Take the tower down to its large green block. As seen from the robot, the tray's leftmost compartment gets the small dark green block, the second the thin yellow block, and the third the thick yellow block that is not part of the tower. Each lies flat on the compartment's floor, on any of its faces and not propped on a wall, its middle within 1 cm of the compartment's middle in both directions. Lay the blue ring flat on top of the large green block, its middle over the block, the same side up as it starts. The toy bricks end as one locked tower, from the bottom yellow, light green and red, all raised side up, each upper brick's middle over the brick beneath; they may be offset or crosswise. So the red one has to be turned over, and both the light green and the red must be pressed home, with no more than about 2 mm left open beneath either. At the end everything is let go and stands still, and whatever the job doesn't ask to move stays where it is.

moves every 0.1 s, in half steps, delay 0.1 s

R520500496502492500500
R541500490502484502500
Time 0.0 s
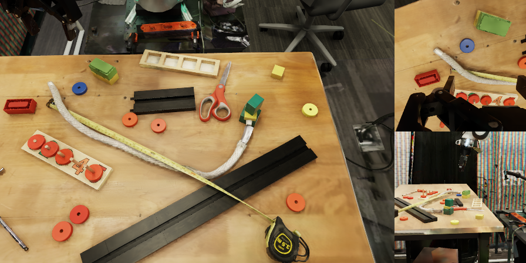C562 R424596359501598481596494474081e457489479

R586502479504472504500
R622502472506462503500
R653504466509454505485
R669506461511450505485
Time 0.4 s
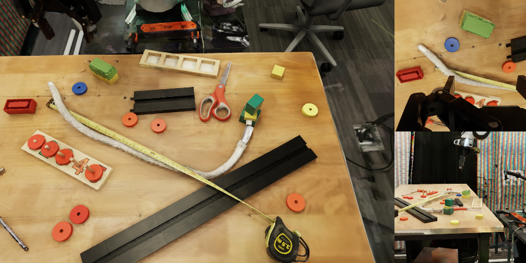C562 R436596356502598481599496486080e458489478

R674506456511448505488
R676506450513448507500
R675508446513448505500
R675510444513448505500
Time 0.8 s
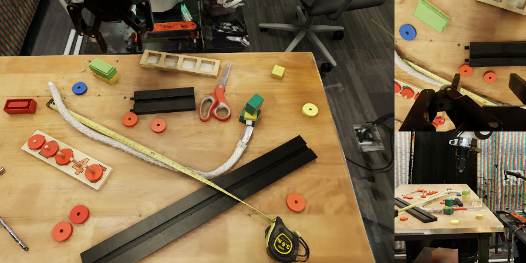C562 R460597352503599485600499507066e460489474

R675514442513448505500
R675516442513448505500
R677520440513448505500
R677524438513448507500
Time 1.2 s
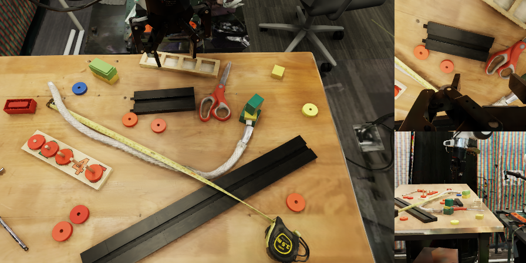C562 R491599346503599490594501535066e465491462

R667528439513450507500
R657534440511452507500
R629540445511456507500
R605544449509460507500
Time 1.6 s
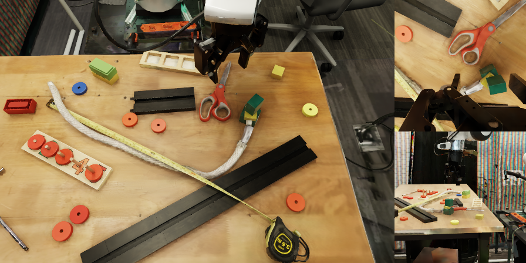C562 R516603340503600495583500556066e472495448

R570542459509468507500
R543538466507474505500
R521524474504482504500
R508508481502488504500
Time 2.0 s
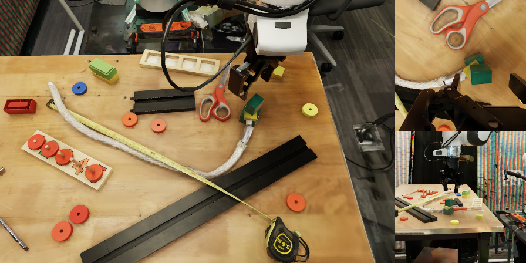C562 R528610337501600499574500567066e477500438

R503498486502492504500
R501492490502494502500
R501490492502494502500
R499492492
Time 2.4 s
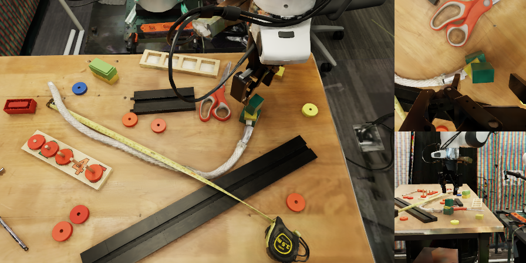C562 R529611335501600500572500569066e478502436

R499496494
R499498494
hold
hold
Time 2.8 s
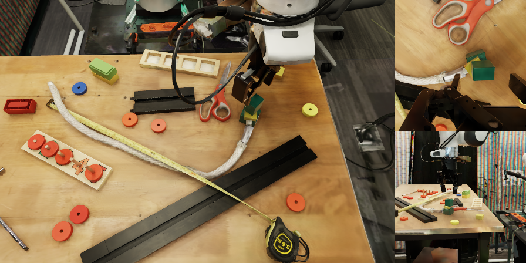C562 R529610335500600500571500570066e478502435

hold
hold
hold
hold
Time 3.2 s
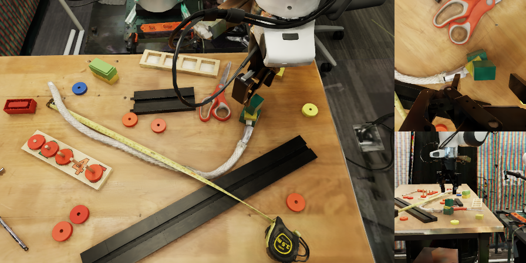C562 R529611334500600501571500571066e478502435

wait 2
R508508499498496500500
R516518498498490500500
R516522498500490500500
R512524497500494500500
R507526491
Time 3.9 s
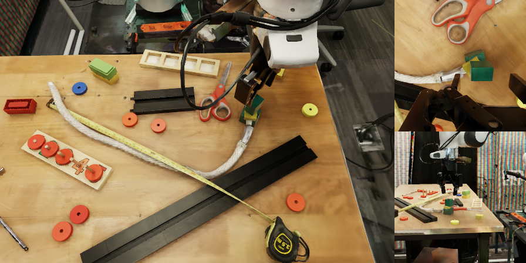C562 R530612335500600501569500573066e478503434

R505528489
R505528489
R507522489
R507520489
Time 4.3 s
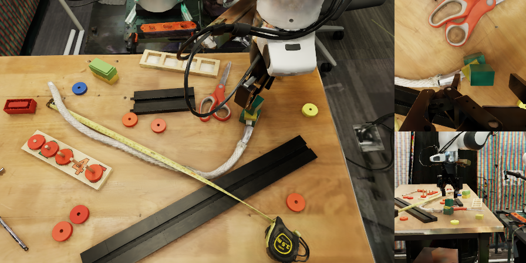C562 R530615335499600503568499574066e479504433

R505520489494500499500
R505522491494500499500
R503524494494500499500
R504520496
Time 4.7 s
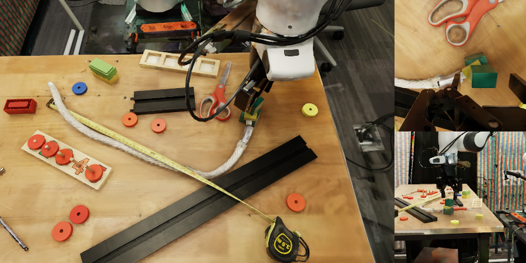C562 R530618335499600502568499574066e479505432

R504516498
R504510498
R504508498
R504506498
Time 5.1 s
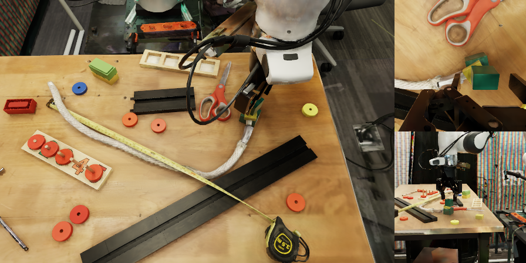C562 R530619335499600502567499574066e479505431

R504506498
R502506500
R500504502
hold
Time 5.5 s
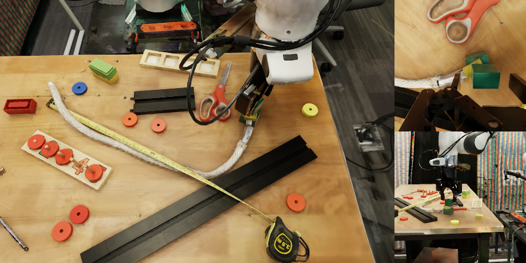C562 R531620334500600501567500574066e479505431

hold
R496496500
R496496500
R496496502
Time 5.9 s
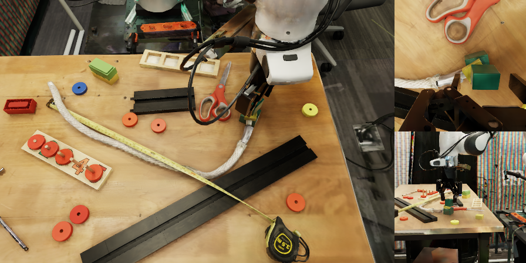C562 R531620334500600500567500574066e479505431

R498496502
R498496502
R498496504
R498498502
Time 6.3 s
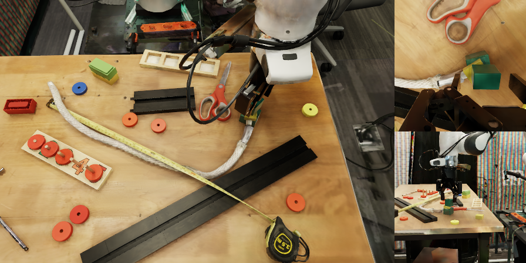C562 R530620334500600500568500574066e479505431

hold
hold
hold
hold
R500500500500500500460
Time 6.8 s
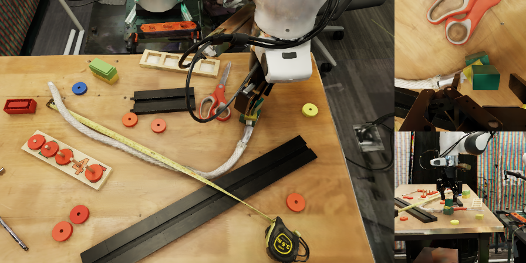C562 R530620334500600500568501574066e479505432

R500500500500500500460
R500500500500500500460
R500500500500500500460
R500500500500500500460
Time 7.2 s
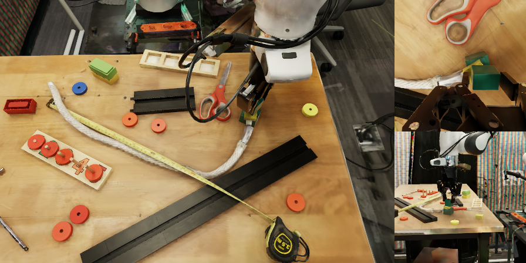C562 R530620334500600500568501574044e479505432

R500500500500500500466
R500500500500500500466
R500500500500500500466
hold
